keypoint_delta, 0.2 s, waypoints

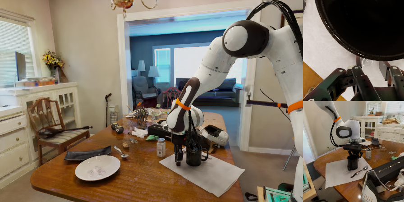R 137 502 833, 0 100 -1, 4 -1 -100, 34. Camera 519, 0 19 98, 100 1 0

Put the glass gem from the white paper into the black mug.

R499499501499500497498500506
